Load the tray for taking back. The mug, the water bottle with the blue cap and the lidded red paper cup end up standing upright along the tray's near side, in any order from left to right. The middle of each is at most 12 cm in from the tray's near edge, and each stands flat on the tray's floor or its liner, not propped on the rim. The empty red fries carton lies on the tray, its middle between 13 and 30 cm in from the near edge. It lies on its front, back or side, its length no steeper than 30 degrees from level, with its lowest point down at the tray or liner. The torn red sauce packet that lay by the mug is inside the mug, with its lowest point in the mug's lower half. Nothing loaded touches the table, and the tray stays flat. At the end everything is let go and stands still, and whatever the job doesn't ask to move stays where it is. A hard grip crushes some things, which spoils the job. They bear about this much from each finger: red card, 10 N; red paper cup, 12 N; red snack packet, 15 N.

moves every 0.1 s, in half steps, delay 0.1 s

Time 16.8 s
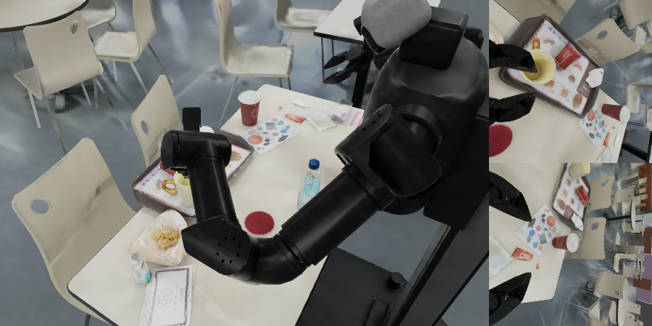C544 R568686560420558516518498598092e635679476 L468699452499575566600501500037e503643339

L513508403519514497507
L511520402517514495505
L512506433519514497500
L505528401519512495506
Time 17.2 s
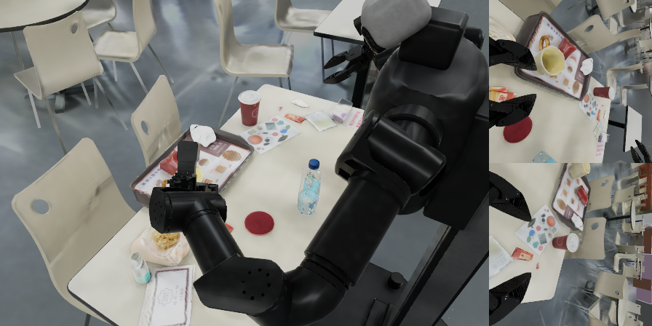C544 R568686560420558516518498598092e635679476 L471698433510562578599501487044e512633316

L512516433517512495506
L508534396518514493500
L518560422526518492500
L511624427518512491500e537626543
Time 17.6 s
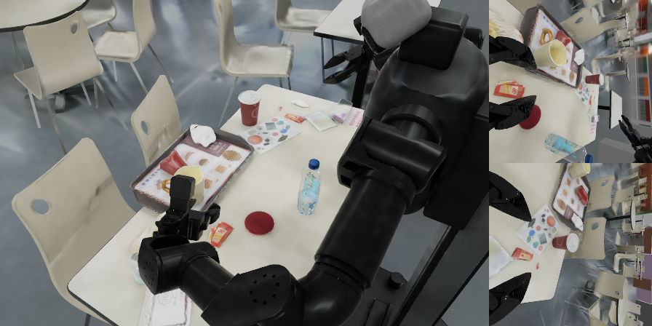C544 R568686560420558516518498598092e635679476 L474700418522547586597502475050e517633312

L519632485512506492500e533636567
L505622517505496497500
L501592529
L504578523
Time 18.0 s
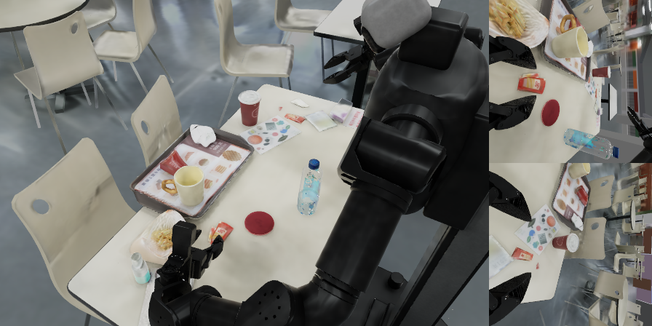C544 R568686560420558516518498598092e635679476 L477727415527541587596501471050e522654324

L500554514
L500538510
L499518504
L502508500
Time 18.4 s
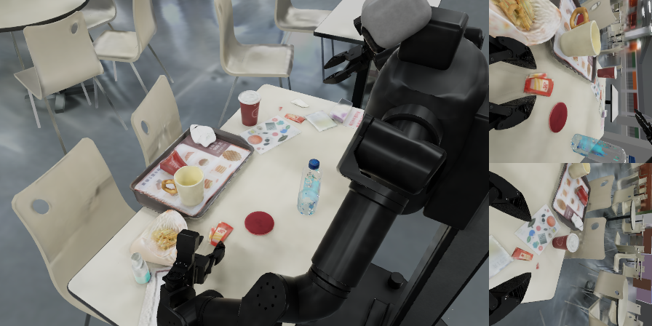C544 R568686560420558516518498598092e635679476 L477734417526541588596501471050e522661332

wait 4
L502502500
L502506502
L501506504
L501506504500502500500
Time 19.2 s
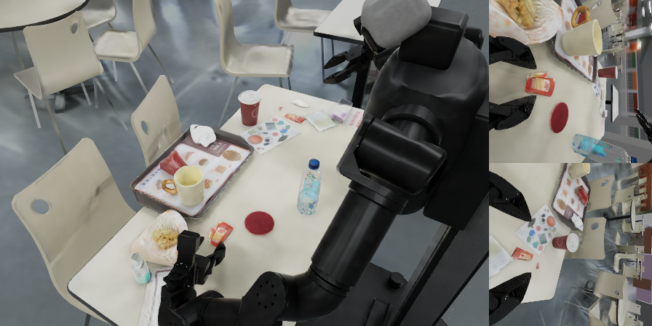C544 R568686560420558516518498598092e635679476 L477736417526541588596500471050e522661333

L502504502
L502504502
L502506502
L501508504500502498500
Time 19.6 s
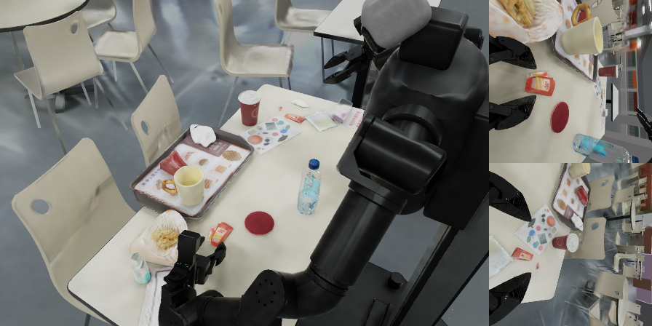C544 R568686560420558516518498598092e635679476 L478737418527541587595501470050e522662335

L501506504
L499506504
L502506502
L503508505498502500500
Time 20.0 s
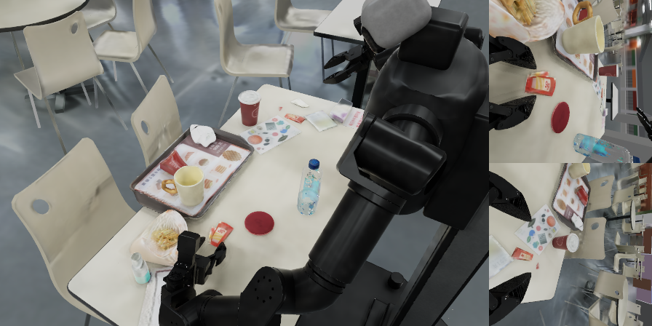C544 R568686560420558516518498598092e635679476 L478738418528540587595500469050e521663337

L501506504
L500504502
L500506500
L502506500
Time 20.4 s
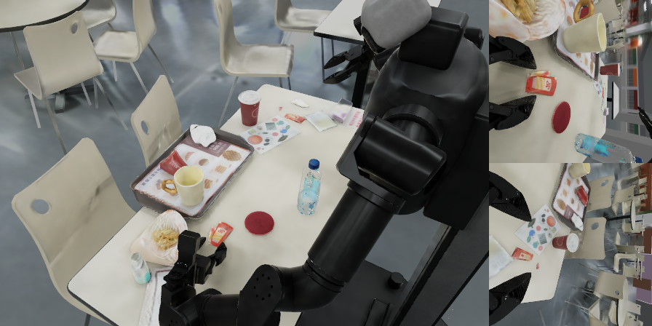C544 R568686560420558516518498598092e635679476 L478739419529541587595500469050e521664339

L500508500
L500506500
L500506500
L500506500
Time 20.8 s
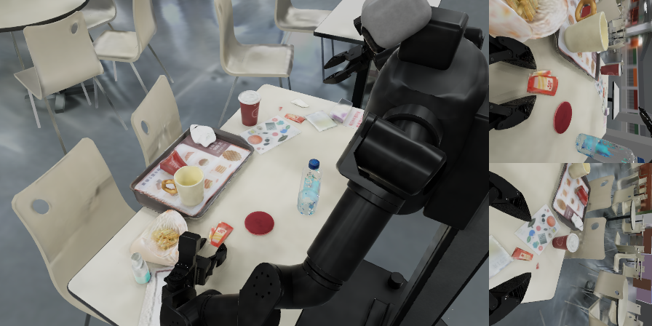C544 R568686560420558516518498598092e635679476 L479740419529541587595499468050e521664341

L500508500
L500506502
L500508500
L500510498
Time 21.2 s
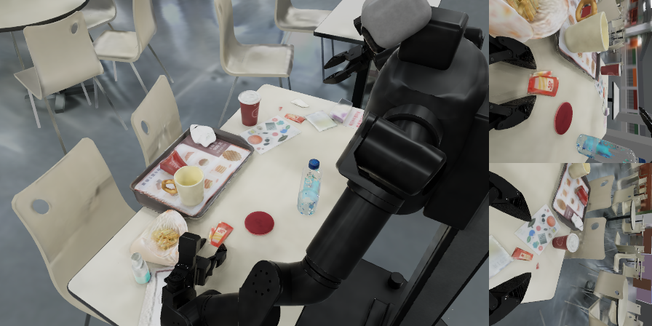C544 R568686560420558516518498598092e635679476 L478741419529540587595500468050e521665342

L500500500
L500500500500500500500
hold
hold
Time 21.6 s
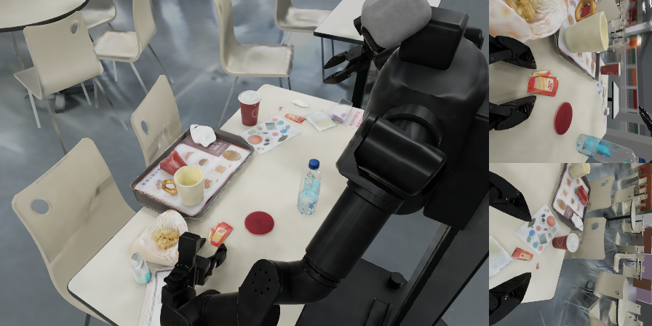C544 R568686560420558516518498598092e635679476 L478741419529540587595500468051e520665343

L500500500500500500495
L500498500500500500495
L500498500500500500494
L500500498500500500494
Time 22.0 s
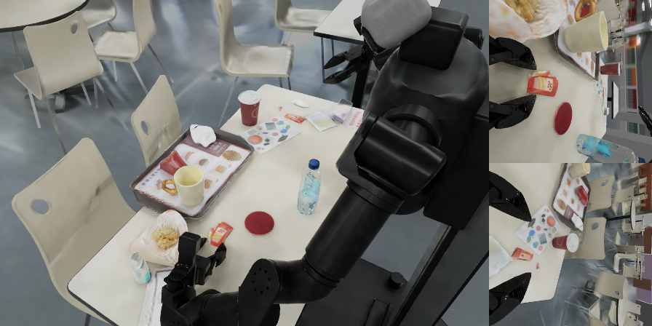C544 R568686560420558516518498598092e635679476 L478741420529540587595500468046e520665343

L500500498500500500494
L498500498500500500494
L500500500500500500494
L500500500500500500494
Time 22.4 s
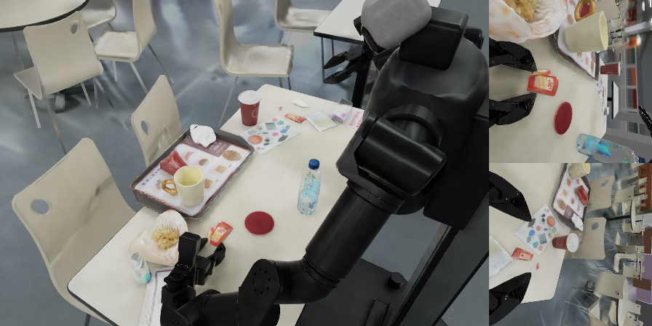C544 R568686560420558516518498598092e635679476 L478741419529540587595500468040e520665343

L500500500500500500495
hold
hold
L500476500500500500507
L500454500
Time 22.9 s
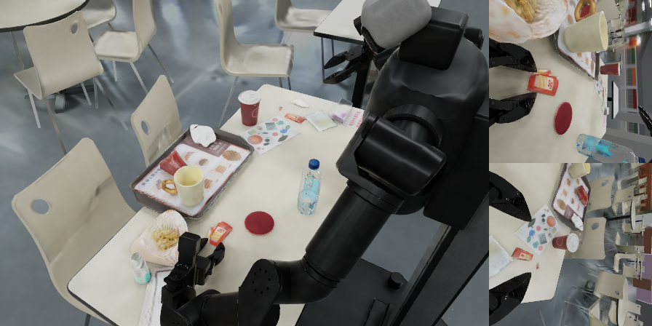C544 R568686560420558516518498598092e635679476 L478740420529540587595500468038e520664341

L491428506489494504500
L496436511481494507500
L503408517474494512500
L508432514481496507500
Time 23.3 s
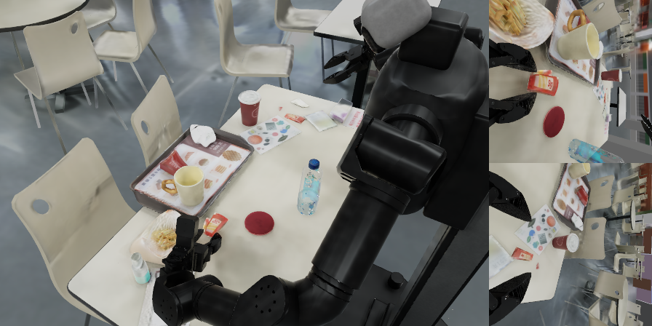C544 R568686560420558516518498598092e635679476 L475727421521553582597499476038e520652324

L502428523472496507500
L499458516473492505500
L494426533472492511500e477462494
L495450519470490507500e481480503
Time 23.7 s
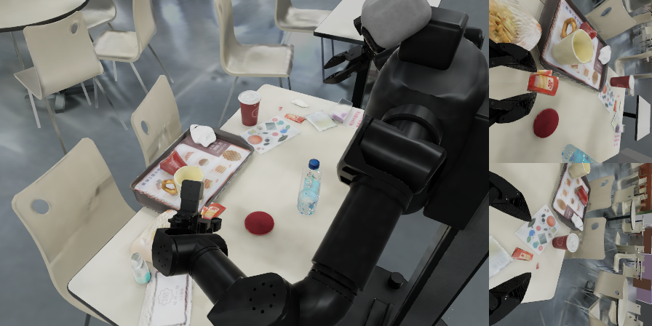C544 R568686560420558516518498598092e635679476 L475718423515567573598499481038e516641317

L490426535470492509500
L488440524472490507500
L489430541470490509500
L491444529473490505500
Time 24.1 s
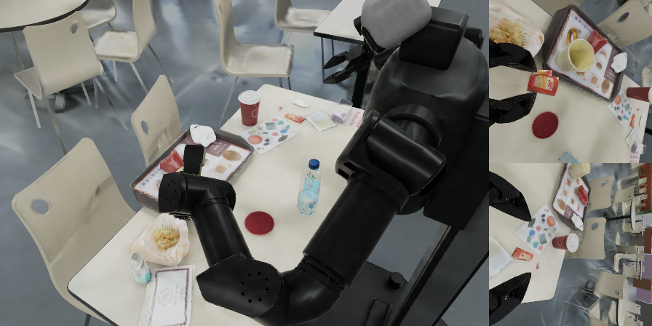C544 R568686560420558516518498598092e635679476 L472708426506583556600499490038e510639323

L489420549466490506500
L480414543451484503500
L484408558457486504500
L468418531452484506500e419286648
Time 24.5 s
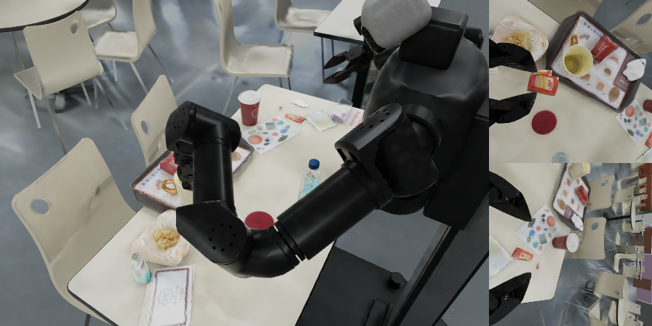C544 R568686560420558516518498598092e635679476 L472696435502595533600498500038e495629347

L467428514459486505500e449316627
L462432506464486508500e473346609
L460452499480490511500e491410561
L479486494493496505500
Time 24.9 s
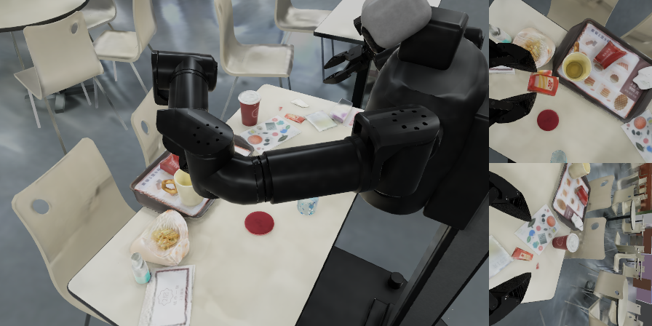C544 R568686560420558516518498598092e635679476 L468685438498599513600501507038e487607364

L497502495
hold
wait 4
L491502519494500499500
L482502535488500500500
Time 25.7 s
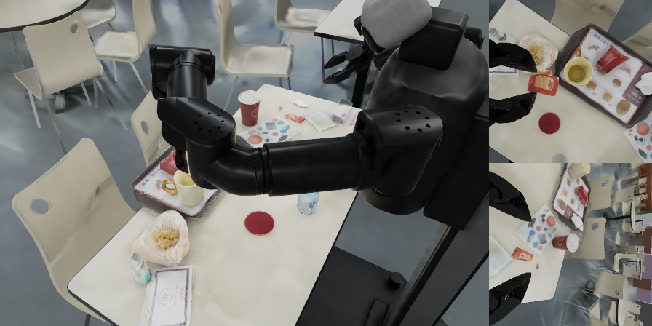C544 R568686560420558516518498598092e635679476 L467686438499599511600500507038e488603370

L471504558482500501500
L461506570478500500500
L459508572478500500500e555460662
L456508563477500502500e573488661
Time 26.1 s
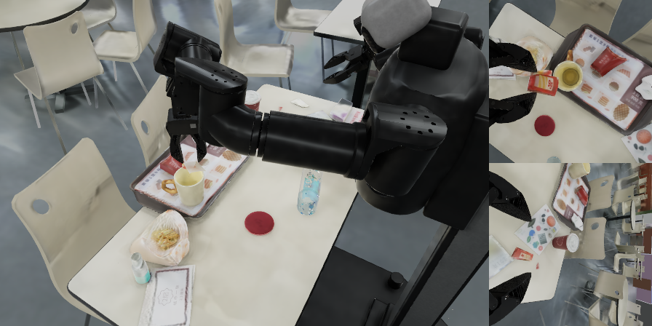C544 R568686560420558516518498598092e635679476 L462687450502600501600498507038e491600389

L460518531483500505500
L479532515491500506500
L494544499
L502544500
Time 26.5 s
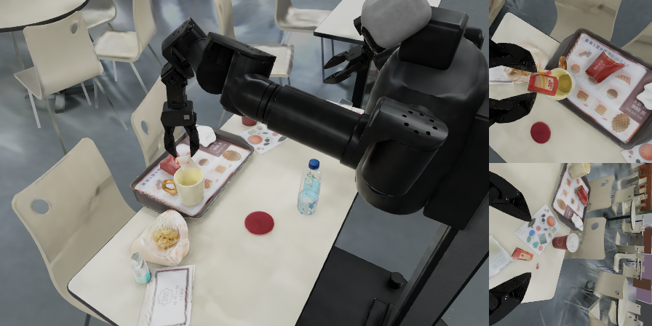C544 R568686560420558516518498598092e635679476 L457691457499600492600501507038e500601408

L502554498
L502566498
L504570499
L504568499
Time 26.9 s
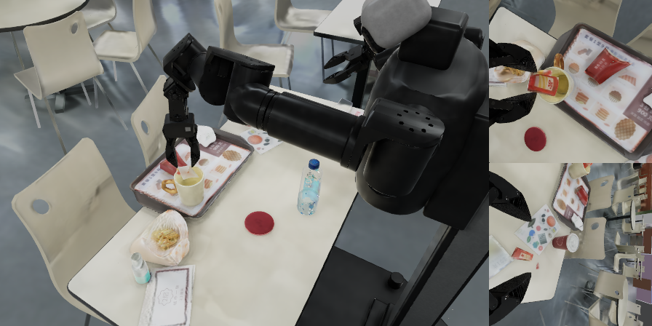C544 R568686560420558516518498598092e635679476 L456703457499600491600502507038e502608410

L504552499
L505540497
L502520498498500500514
L502510498498500498512
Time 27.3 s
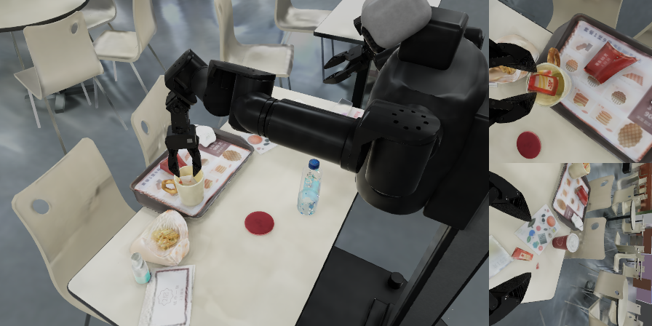C544 R568686560420558516518498598092e635679476 L457711457499600491600501507039e503614412

L500502500500500500510e500512498
Le497510493
L511506504
L508504501
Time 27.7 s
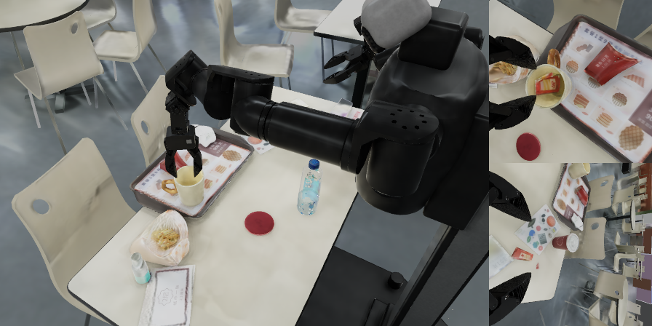C544 R568686560420558516518498598092e635679476 L456711457499600491600501507049e503615412

hold
hold
hold
hold
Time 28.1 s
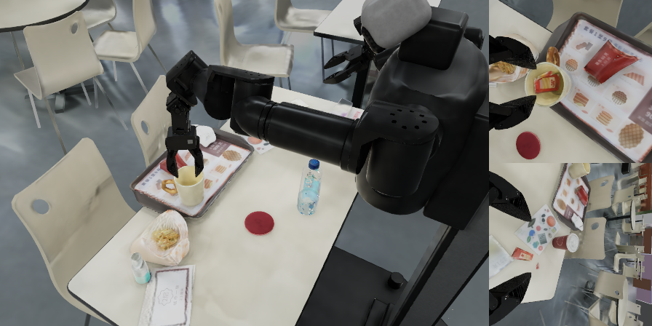C544 R568686560420558516518498598092e635679476 L457711457499600491600501507050e503615412

hold
hold
R500502478500496502500 L500482500
R498506455500490502500 L500462500
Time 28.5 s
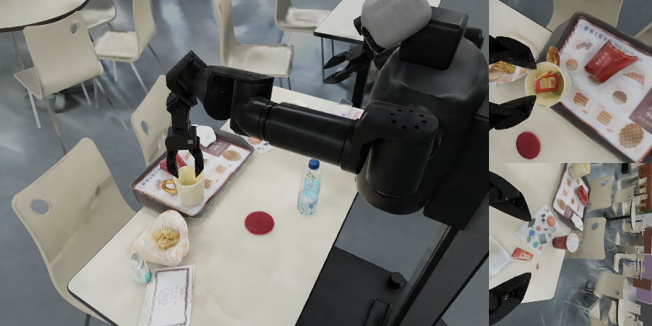C544 R568686559420558515517498599092e636679473 L457711457500600491600501507050e502613409

R499514413499480506500e547496439 L496424487506500499505
R499516382501474508500e561490417 L495398473512500500505
R506526365499472506500 L484410432528500503518
R504524361499472508500 L487436404540502503516
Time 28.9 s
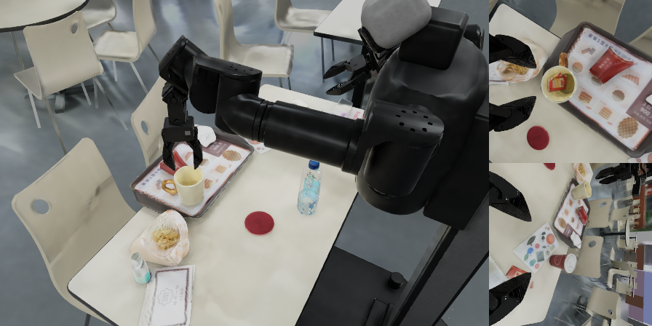C544 R567688538415553501500498600092e646676461 L456696451498600500600502506056e494606391

R503526356497470508500e619440426 L486462384540498501525
R506530351495468503500 L492476397538500501518
R506530351495468503500 L497486414531500499519
R502524354497470508500e575432452 L495490424524500500512
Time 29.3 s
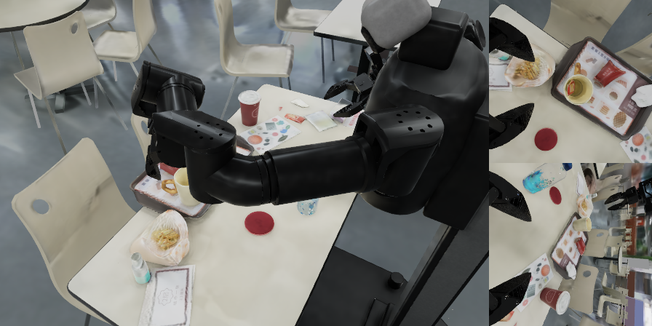C544 R566692513414548484481498598092e662668449 L454690432498597523600501507079e488605355

R502526352495470507500e567434463 L497492451516500501510
R502526350493468505500 L498496463510498500506
R502522360493470507500 L502498486
R500520372493472507500e537458496 L499500492
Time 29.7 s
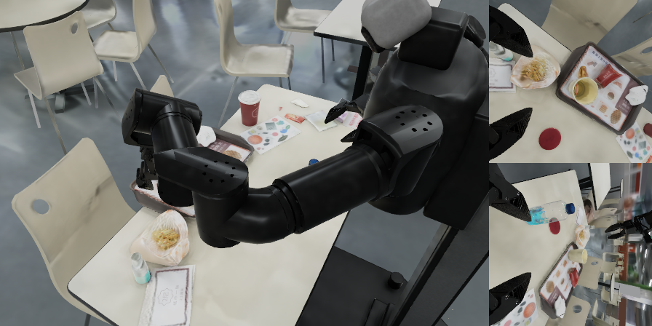C544 R566695484417542465460497592092e673657441 L453689423497594534600500508091e492606338

R500518394493478503500e544460518 L502502500
R504516411494480501500
R503512438496486501500
R501508458498492502500e527480531
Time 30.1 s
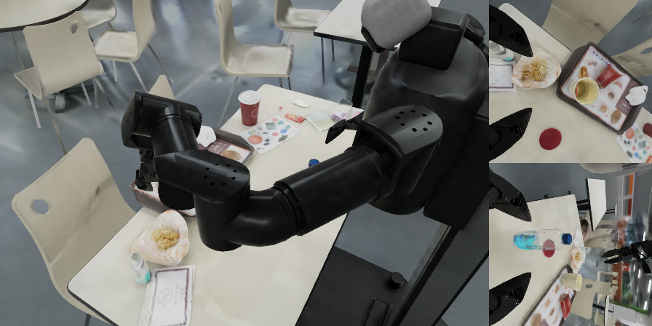C544 R566698465422539451447499585092e679650442 L453689422497594534600500508092e493606337

R502504478e525482533
R504504487
hold
hold
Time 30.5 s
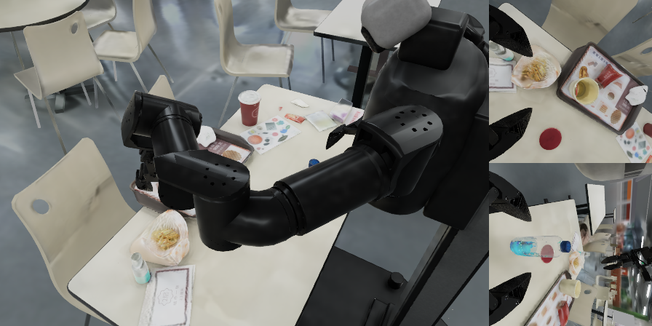C544 R566699461423538449445499583092e681649445 L453689422497594534600500508092e493606337

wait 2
R484510489
R465518478
R440524463e491528539
R425530454498500502500e485536552
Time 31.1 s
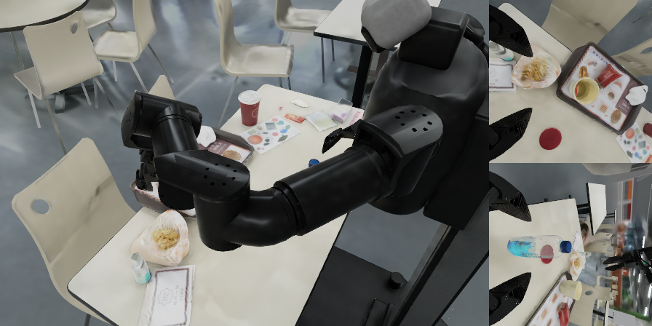C544 R561702458422538450445499584092e680651446 L453689422497594534600500508092e493606337

R434530448498496502492
R441524455498498502492
R455516470498500502491e484524536
R467510478498500502494e494514546
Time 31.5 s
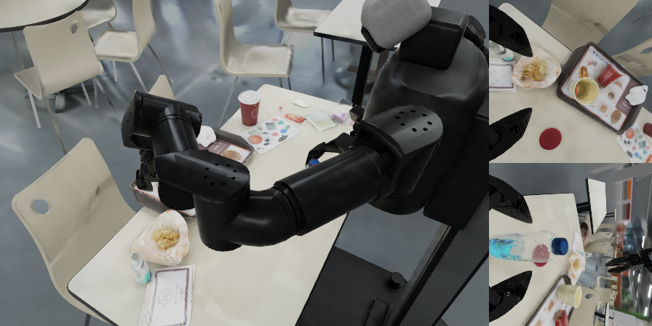C544 R549708450422537449445500584086e676657452 L453689422497594534600500508092e493606337

R488506486500496500460
R495500493500498500460
R498500500500500500460
R500500500500500500460e503498515
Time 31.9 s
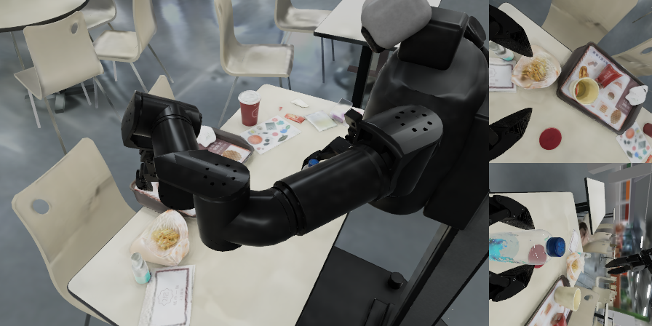C544 R546709448423537449445500583062e676659458 L453689422497594534600500508092e493606337

R500498500500500500460e503498515
R500500500500500500460
hold
hold
